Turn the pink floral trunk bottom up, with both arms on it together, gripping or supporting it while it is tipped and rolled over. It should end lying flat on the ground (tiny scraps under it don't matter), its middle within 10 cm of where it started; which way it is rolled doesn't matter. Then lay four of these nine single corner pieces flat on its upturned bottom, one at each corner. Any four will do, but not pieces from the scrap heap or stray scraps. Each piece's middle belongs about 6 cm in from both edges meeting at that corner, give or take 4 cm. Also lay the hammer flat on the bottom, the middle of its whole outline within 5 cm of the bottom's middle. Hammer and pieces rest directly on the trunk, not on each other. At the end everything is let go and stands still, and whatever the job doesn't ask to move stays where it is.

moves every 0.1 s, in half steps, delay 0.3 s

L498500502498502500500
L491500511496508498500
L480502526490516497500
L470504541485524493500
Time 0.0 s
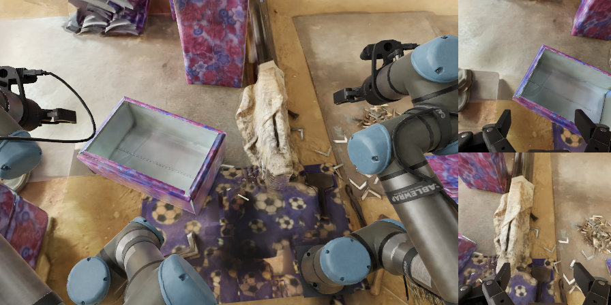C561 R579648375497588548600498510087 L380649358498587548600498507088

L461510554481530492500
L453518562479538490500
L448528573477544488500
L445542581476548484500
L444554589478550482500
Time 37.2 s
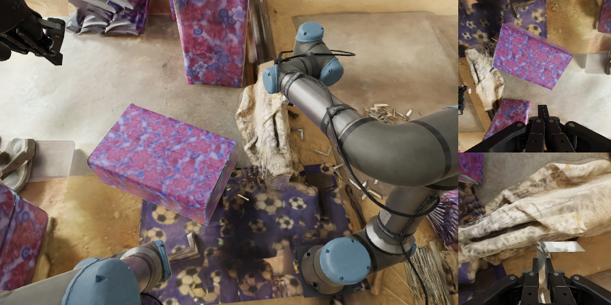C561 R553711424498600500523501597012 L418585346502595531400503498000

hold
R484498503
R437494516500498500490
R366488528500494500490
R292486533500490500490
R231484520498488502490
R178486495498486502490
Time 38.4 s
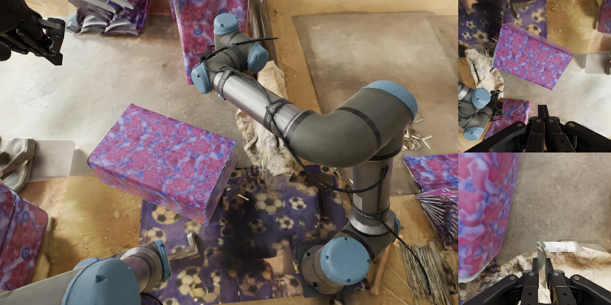C561 R490706427497600499514501599012 L418585346502595531400503498000

R253506363498488500490
R282506375498488500490
R315510364498490498490
R322510345498490500490
R343510363500492500490
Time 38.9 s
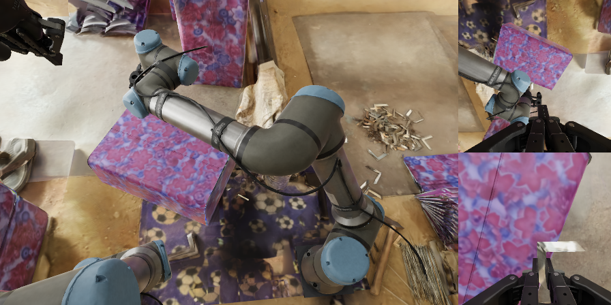C561 R431705403496600497503503600012 L418585346502595531400503498000

R385512382498494500490
R406510394498494498490
R406510390498494500490
R462508451
R491504489
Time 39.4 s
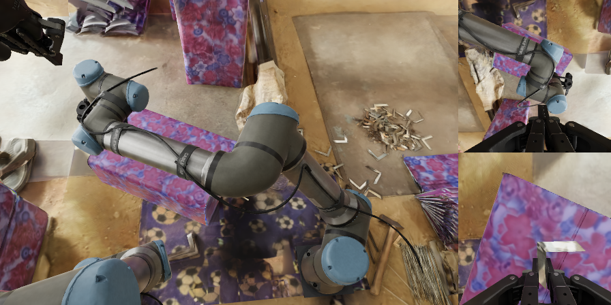C561 R398707375496600496497504600012 L418585346502595531400503498000

hold
hold
hold
hold
hold
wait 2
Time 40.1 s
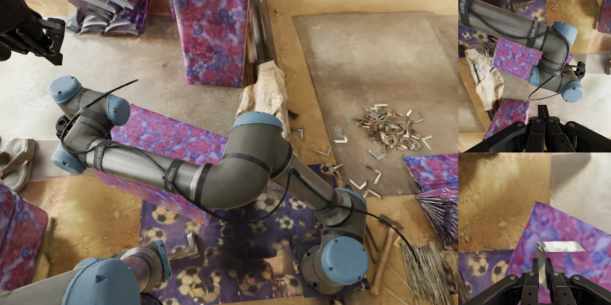C561 R390707365496600496496504600012 L418585346502595531400503498000

hold
R500510500
R500518500
R500518500
R502516500
R502518500
R502518500
R500512500500500500533
R500510500500500500533
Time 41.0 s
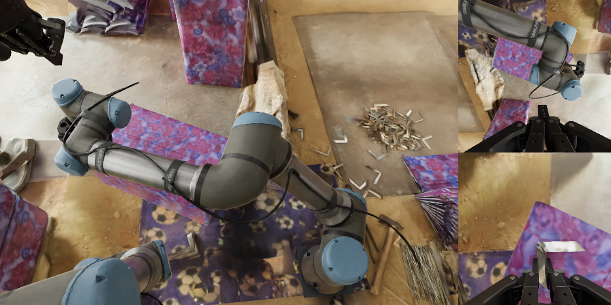C561 R389711365497600496496504600012 L418585346502595531400503498000

R500508500500500500533
R500504500500500500522
R502498500500500498510
R502496500
R500484502
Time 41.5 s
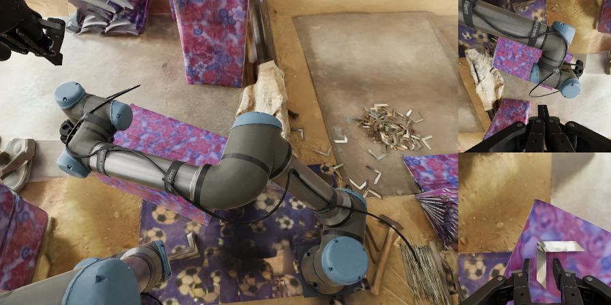C561 R389713365496600496496504600040 L418585346502595531400503498000

R500476502
R500470502
R500470502
R498476502
R500488502
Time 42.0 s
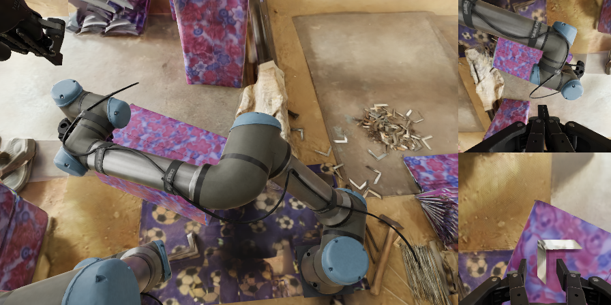C561 R390710365497600495496505600045 L418585346502595531400503498000

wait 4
R505498508
R516498523500498502500
R536494547502496502500
R557492571502492502500
R579488593502490502500
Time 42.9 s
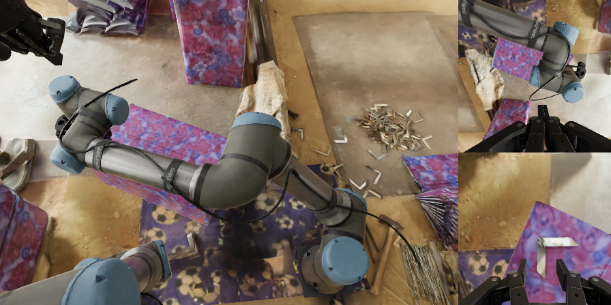C561 R390707366497600496495504600045 L418585346502595531400503498000

R600490612500490502500
R622488626500488502500
R642488634502486502500
R665488636502484502500
R687488636504484502500
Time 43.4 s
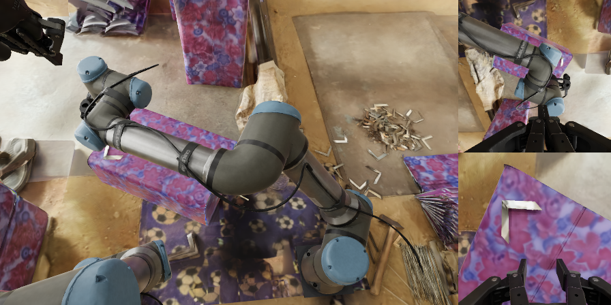C561 R409706388496600496488503599045 L418585346502595531400503498000

R706490630502482502500
R724492621502480502500
R739492607502480502500
R749496590504480502500
R758496573504480502500
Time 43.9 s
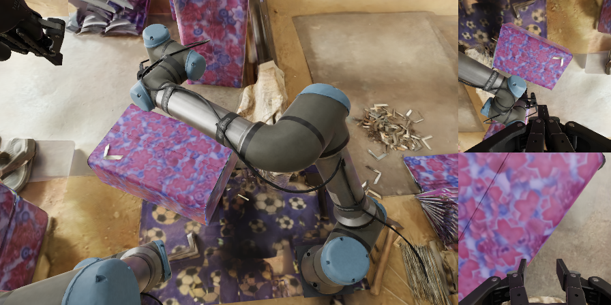C561 R447704415496600497476501597045 L418585346502595531400503498000

R764500553504480500500
R766502530502480500500
R762506509504480500500
R754508487502478500500
R742510468504480500500
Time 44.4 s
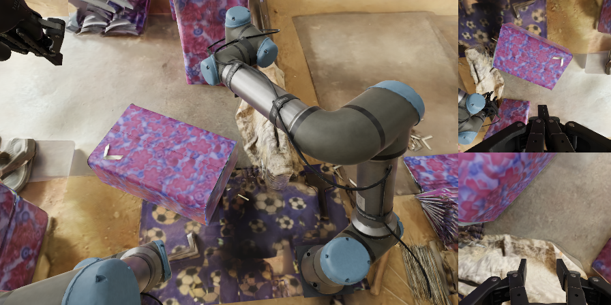C561 R505704433495600499460499592045 L418585346502595531400503498000

R729510453502480500500
R713514439502482498500
R697514430502482498500
R676516422502484498500
R653514420502484500500
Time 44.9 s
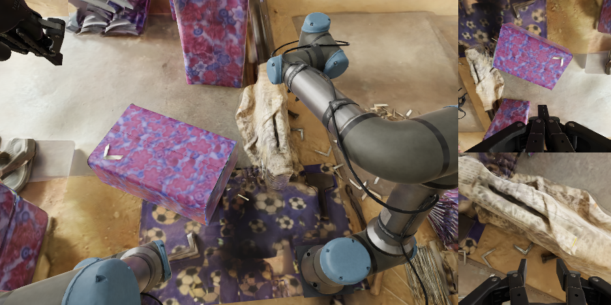C561 R561707428496600500446498584045 L418585346502595531400503498000

R633514420500486498500
R612514426500488498500
R592512433500490498500
R571510445502492500500
R550506457502494500500
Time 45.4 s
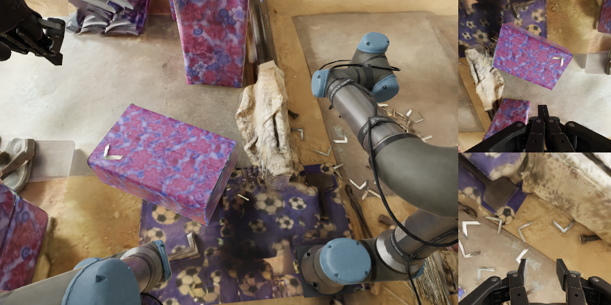C561 R598710410497600500436498577045 L418585346502595531400503498000

R530504475
R513500489
R504500498
hold
hold
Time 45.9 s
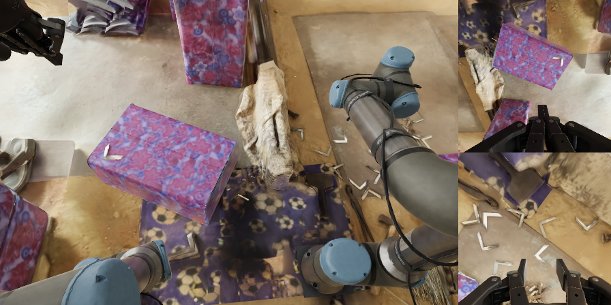C561 R611712400498600501432498573045 L418585346502595531400503498000

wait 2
R514514497
R547552484500494500500
R589602460500490498500
R622644431498484498500
R636662402498484498500
R632662378498482498500
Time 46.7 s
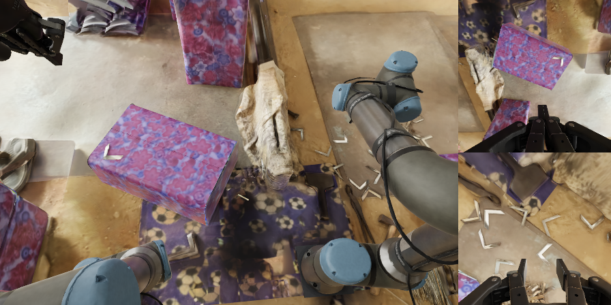C561 R617718398498600501431498572045 L418585346502595531400503498000

R611646368500484498500
R582614380500486498500
R549570417498490498500
R521532462
R505510490
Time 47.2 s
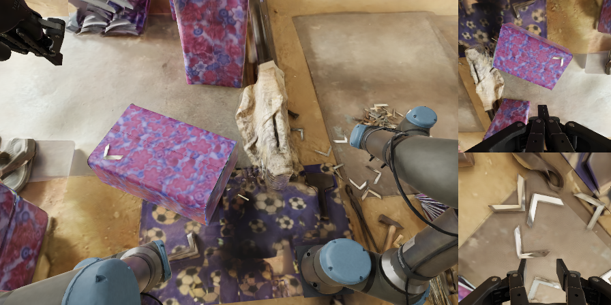C561 R646754371500600501421499562045 L418585346502595531400503498000

hold
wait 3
R500512500500502500500
R500522502500504502500
R500520502
R498518502500504502500
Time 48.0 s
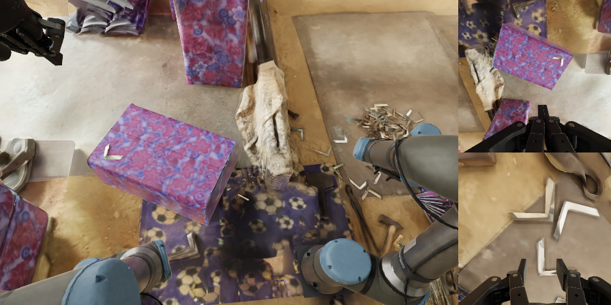C561 R649758366500600500420500560045 L418585346502595531400503498000

R498516504
R498520502500504500500
R498516502
R498514500
R498512500
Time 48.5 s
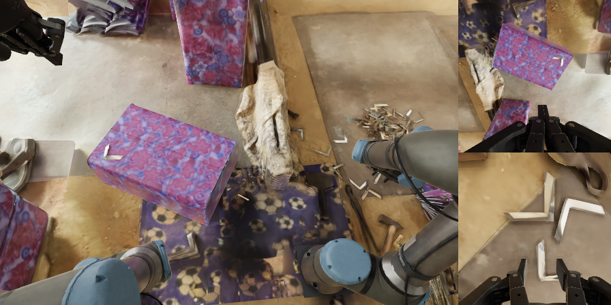C561 R649762367499600500422500562045 L418585346502595531400503498000

R498510500
R500506502
hold
R500502502500500500460
R500500502500500500460
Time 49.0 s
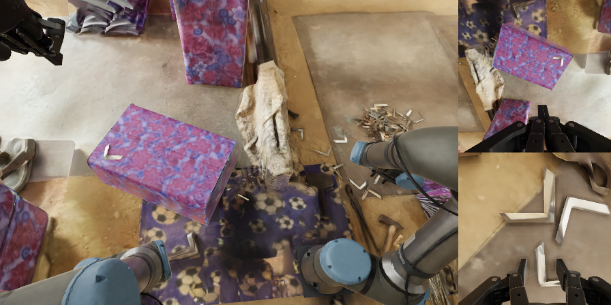C561 R648765367499600500422500563045 L418585346502595531400503498000

R500500502500500500460
R500500502500500500472
R500500500500500500487
R500500500500500500488
R500496500500500500488
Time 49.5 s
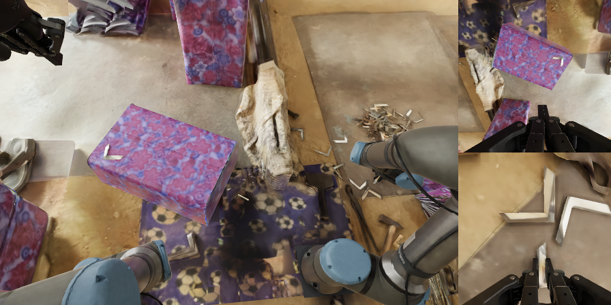C561 R648766367499600500422500563012 L418585346502595531400503498000

R500490500500500500488
R500480500
R500474502
R500470502
R500472500
R500480500
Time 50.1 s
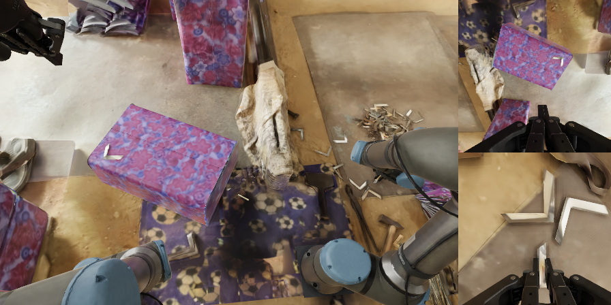C561 R648764367499600499422500563011 L418585346502595531400503498000

R500492500
hold
hold
hold
R492492521500496500490
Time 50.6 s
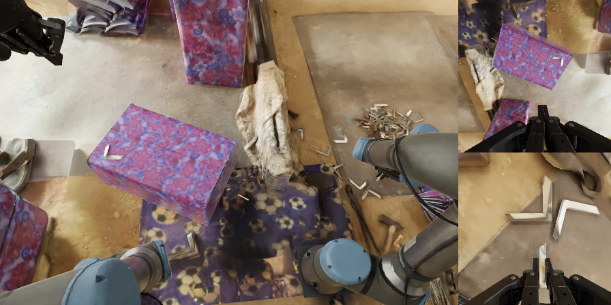C561 R648760367499600499422500563011 L418585346502595531400503498000

R469472577500482500490
R427442651500464500490
R376412708502448502490
R322388733502438502490
R371424650500458502490
R346414636500456500490
R315400627498452502490
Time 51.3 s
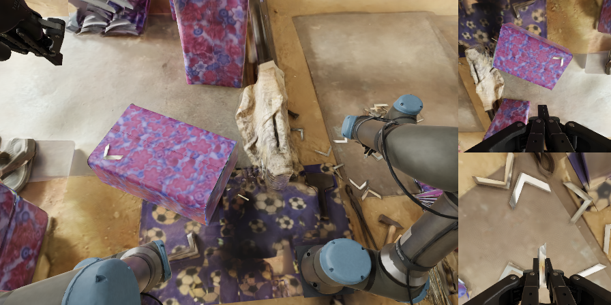C561 R633748395499600500409499542011 L418585346502595531400503498000

R333408613500458502490
R348422578500466502490
R360428557500470500490
R357426557500468500490
R437470518500486500490
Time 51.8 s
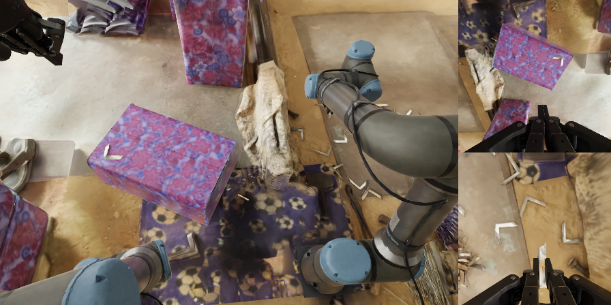C561 R595726426498600499400498508011 L418585346502595531400503498000

R486494503
R500500498
hold
hold
hold
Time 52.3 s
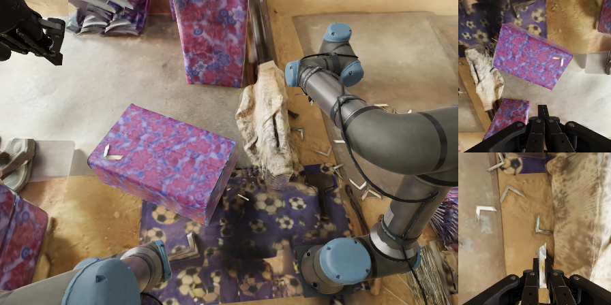C561 R577717433498600500400498494011 L418585346502595531400503498000

hold
R487498507498496500490
R448494527498488500490
R388488552500476502490
R326484570500466502490
R270480575500456502490
R221478565500448500490
R181480543500440502490
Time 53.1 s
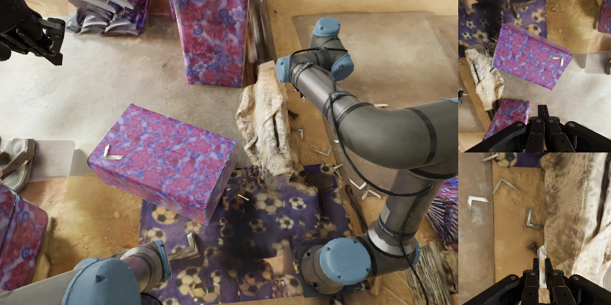C561 R560715441497600500402497482011 L418585346502595531400503498000

R287490519500460502490
R273492496500460502490
R234494468500454500490
R262494469500458500490
R276502446498460500490
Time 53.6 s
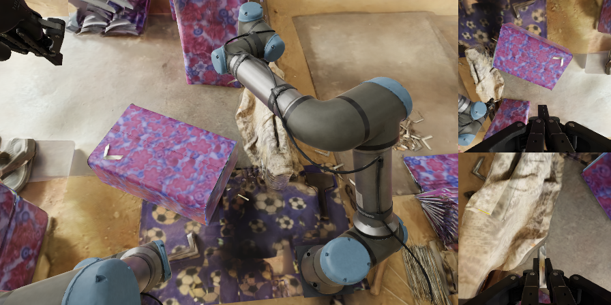C561 R506711450497600499414496449011 L418585346502595531400503498000

R260500417498456502490
R286498425500462502490
R315504412500464500490
R320506400500464500490
R281506367500456500490
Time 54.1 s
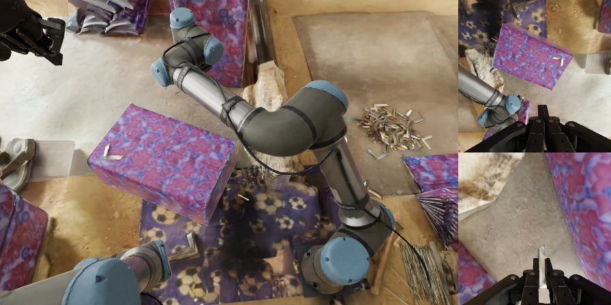C561 R445709435496600497439495421011 L418585346502595531400503498000

R344508390498468500490
R405508428498480500490
R459504468500490500490
R489504491
hold
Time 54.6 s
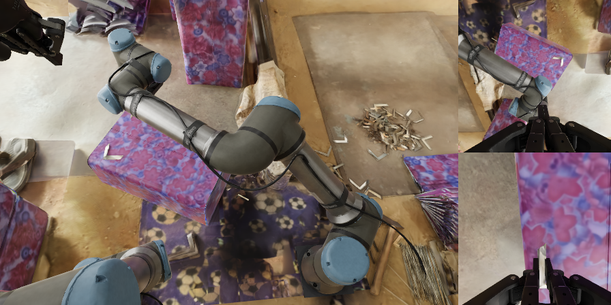C561 R412709415497600496459495409011 L418585346502595531400503498000

hold
hold
R500512500
R500520500
R500518500
R500512500
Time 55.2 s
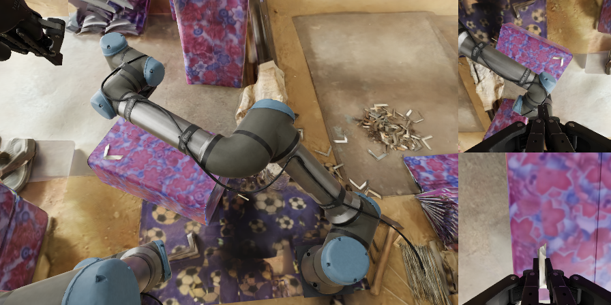C561 R408710412497600496461495408011 L418585346502595531400503498000

R500512500
R500516500
R500508500500500500534
R500508500500500500534
R500506500500500500534
